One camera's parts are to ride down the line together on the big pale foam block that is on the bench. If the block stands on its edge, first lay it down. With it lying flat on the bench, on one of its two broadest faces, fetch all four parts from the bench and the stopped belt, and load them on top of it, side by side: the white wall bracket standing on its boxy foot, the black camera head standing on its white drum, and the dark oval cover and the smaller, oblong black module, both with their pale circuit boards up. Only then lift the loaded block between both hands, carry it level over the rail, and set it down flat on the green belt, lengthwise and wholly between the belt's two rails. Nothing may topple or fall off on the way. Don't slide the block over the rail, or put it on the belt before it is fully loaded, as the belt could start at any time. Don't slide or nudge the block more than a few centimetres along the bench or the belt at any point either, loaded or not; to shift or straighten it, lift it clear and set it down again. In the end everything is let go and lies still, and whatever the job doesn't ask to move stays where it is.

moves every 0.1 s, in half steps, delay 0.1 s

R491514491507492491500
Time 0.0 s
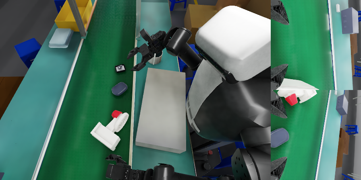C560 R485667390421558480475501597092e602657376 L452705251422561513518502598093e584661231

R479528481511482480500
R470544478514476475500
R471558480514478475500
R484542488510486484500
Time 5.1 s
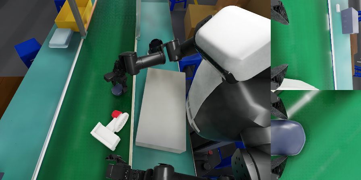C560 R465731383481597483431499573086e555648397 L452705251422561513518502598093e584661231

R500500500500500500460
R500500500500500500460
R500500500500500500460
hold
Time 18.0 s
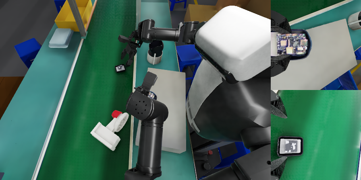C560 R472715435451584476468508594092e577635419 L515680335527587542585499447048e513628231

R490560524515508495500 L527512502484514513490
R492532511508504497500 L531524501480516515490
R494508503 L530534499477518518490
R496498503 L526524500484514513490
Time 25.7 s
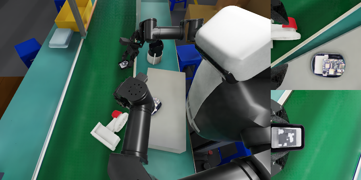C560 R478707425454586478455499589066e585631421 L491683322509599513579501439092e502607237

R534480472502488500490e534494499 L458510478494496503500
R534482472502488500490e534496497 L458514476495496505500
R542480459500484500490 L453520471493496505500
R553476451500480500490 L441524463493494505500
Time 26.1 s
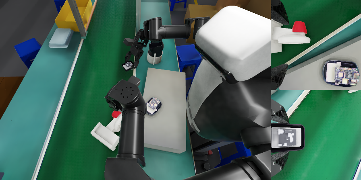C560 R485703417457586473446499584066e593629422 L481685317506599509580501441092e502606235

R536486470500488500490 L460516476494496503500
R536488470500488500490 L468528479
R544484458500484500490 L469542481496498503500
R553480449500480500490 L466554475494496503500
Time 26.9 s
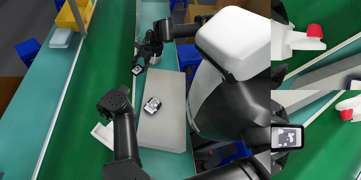C560 R502696401463586465429498570066e607624421 L469695310503600504583500444092e502608235

R535490468502488500490
R537492468500488498490
R546490458500484500490
R555488449500482500490
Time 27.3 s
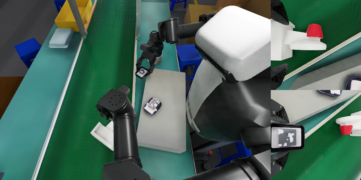C560 R510694393467586461422498562066e613620419 L469695310502600504583500444092e502608235

R537494468500488498490
R537494468502488498490
R546492460502486500490e532488485
R556490446500482500490e537486480
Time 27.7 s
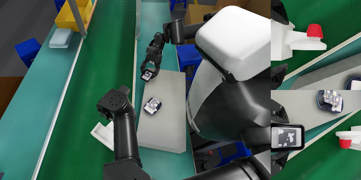C560 R518692385471586459416498554066e619617417 L469695310502600504583500444092e502608236

R537494466500488498490
R537494466500488498490
R546494458500484500490
R558496446500482498490
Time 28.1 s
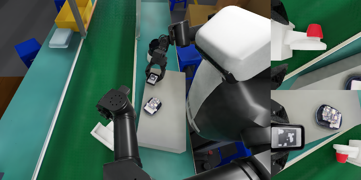C560 R527690377476586456411498545066e624614415 L469696310502600504583500444092e502608236

R539498467500490498490
R539500463500488498490
R548502458502486500490
R558500444500482498490
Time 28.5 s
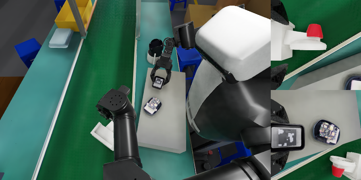C560 R535690369480587454407498537066e629610413 L469696310502600504583500444092e502608236

R543500463497488496490
R539508465500488498490
R546514458500486498490
R555514449497486496490e511484494
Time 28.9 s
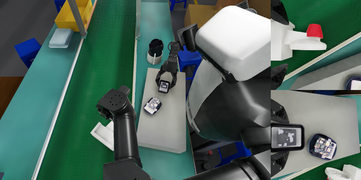C560 R543690361485587453404499528066e631605413 L469696310502600504583500444092e502608236

R541510463500490498490e511490492
R524520476500494498490
R514528486
R511530492
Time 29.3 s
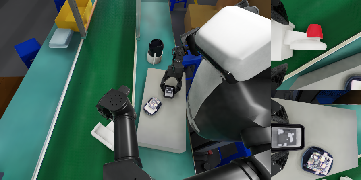C560 R550694355489587452402500522066e632604412 L469696310502600504583500444092e502608236

R507526495500498500490
R505520495 Le504510499
R504518497 Le504510499
R504514497
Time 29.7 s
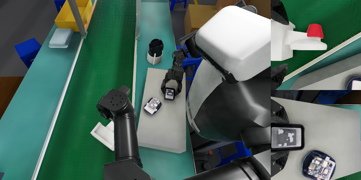C560 R551698354489587452402500521066e631604413 L469696310502600503583500444092e503609236

R502514500500498500490
R502512498
R502512500e501512496
R502510498e503512493
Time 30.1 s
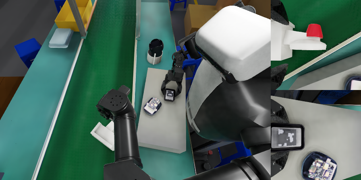C560 R552700353490587452402499520066e630605414 L469696310502600504583500444092e503609235

R502508500
hold
hold
hold
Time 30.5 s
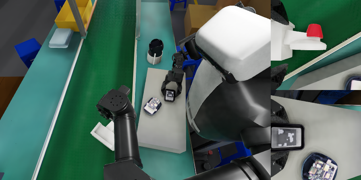C560 R552701353490587452402500520066e630606413 L469696310502600504583500444092e503610235

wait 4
R498500500500498500528 L500530498500500498460
R500500500500498500528 L501560494500498498460
R500500500500500498525 L505554493500498498463
R502498500500500498512 L508554497500500498480
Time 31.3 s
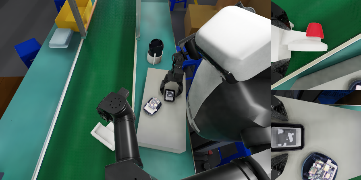C560 R552702353490587452402500520085e630606413 L469702309503600504583500444063e504613236

R500496502 L501558504500500500494
R500496500 L506546499
R502482510 L506520499
R505468515
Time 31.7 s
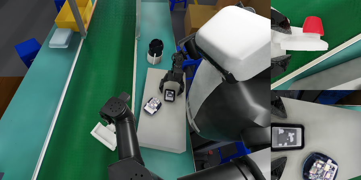C560 R552701354491587451402500519092e631606413 L470711309503600504583499445051e505617238

R502476514
R502480512e519490483
R504478512e521492480
R502480512
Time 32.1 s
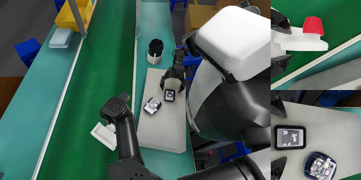C560 R553696356491587451402500519092e634603411 L470711309503600504583499445051e505617238

R502484510
R501486508
R501488508
R503488506
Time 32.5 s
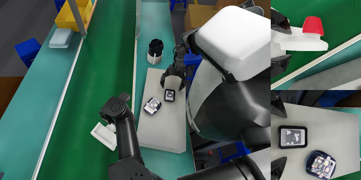C560 R553693358491587452402500519092e636602409 L470711309503600504583499445051e505617238

R503488506
R501488504
R501492504
R500496502
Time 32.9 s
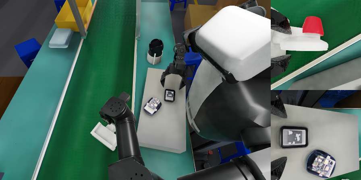C560 R553691359490587452402500519092e637601408 L470711309503600504583499445051e505617238

Re507504491
Re507504491
hold
hold
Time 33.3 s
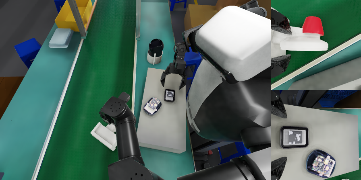C560 R553691359491587452402500519092e638601407 L470711309503600504583499445051e505617238

hold
L500500500500500500460
L500500500500500500460
L500500500500500500460
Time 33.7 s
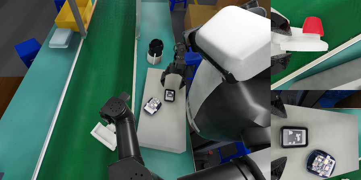C560 R553691359491587452402500519092e638601407 L469710310503600504583500444036e505617238

L506498497500500498473
L504498497500500500473
L504498497500500500473
hold
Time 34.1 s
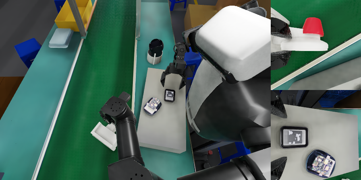C560 R553691359491587452402500519092e638601407 L470710309503600504583500444028e505617237

hold
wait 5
R498488527498508498500 L493488493509500492490
R497478555497518494500 L488476486518500487490
R494478574499522492500 L482470477520496487490
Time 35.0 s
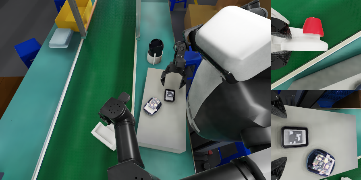C560 R553689362490586450403502523092e639601405 L470709309506600508582499443028e505616235

R492482576499522494500 L482472477520498487490
R491488581499522494500 L484474478522500486490
R493490580499524494500 L482476475522498486490
R491490581501524494500 L482476475522496484490
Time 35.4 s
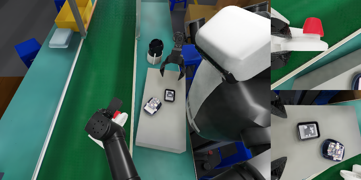C560 R553686376487586450408508537092e642602401 L467703305516596522582500443028e507615226

R493490580501524494500 L480478475522498484490
R493490580501524494500 L478478475520498487490
R493490580501524494500 L479478473520498487490
R492490578501522496500e494520501 L481478473522498486490
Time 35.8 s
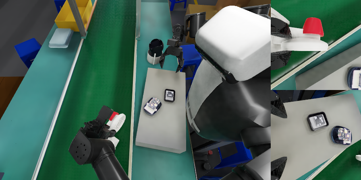C560 R552684391484586452416513552092e642603400 L464698300525590536582499443028e509616221

R492490578501522496500e492520501 L479478471522498486490
R492490578501524496500 L477476471520498485490
R494488578501524496500 L477474473522498484490
R494488578502522498500 L478474477522498486490
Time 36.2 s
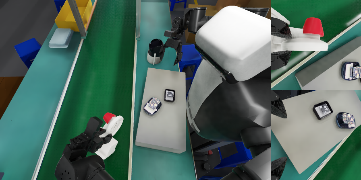C560 R551682406480587455426516565092e640606401 L460694294535580549582499443028e509617221

R494488578504522497500 L480468475518496489490
R494488578504522497500 L482460477517498491490
R494488576504522497500 L482454479517500491490
R496488578504522499500 L499444482517500495490
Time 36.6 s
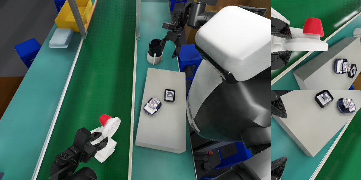C560 R551680421475588460438517576092e638607404 L457687288541570558582499443028e509618224

R496488576504522499500 L516434485516500499490
R496488576504522499500 L527430479516500501490
R495490547504512499500 L518458489511500502490
R496490549504512501500 L527464492512502500490
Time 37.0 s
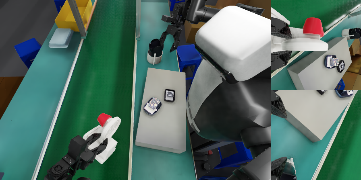C560 R550678435471589466450516585092e636608406 L460675285541564565582504443028e512616215

R496490561504518501500 L544454495518504499490
R496488576506522501500 L551444488522502498490
R495490547504512501500 L533464491514500500490
R496490549505512503500e490514504 L538470496514500498490
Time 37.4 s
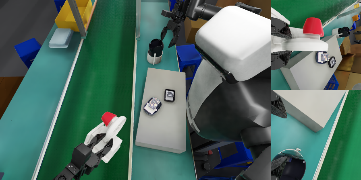C560 R550677446467590472460513591092e634609408 L467667283542556571582510443028e518615205

R498490563507518505500e489518506 L553462500520500497490
R496488576507522505500 L562458494522500497490
R496490549505514503500 L539474494514500498490e527488465
R496490549505512505500 L542476499514500498490e527488469
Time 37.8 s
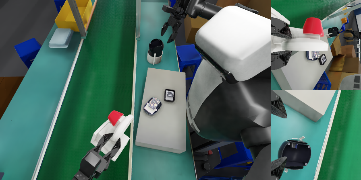C560 R550675457462590479470510595092e632611410 L477660282543547577582515445028e525615197

R496492563507518507500 L559472501515500495490
R496490576508522509500 L573470498519500493490
R495492547505512505500 L546480499513500494490
R491502542505512507500 L547484503513498494490
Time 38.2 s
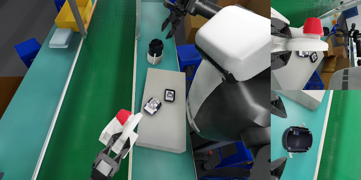C560 R550674468457589487481505598092e630613411 L487655282544537582583518447028e532613190

R482512550508514509500 L560478507517494491490
R481520556506516509500 L576480504517494489490
R487512534503510506500 L549488502511498492490
R494504513 L551492504511496490490
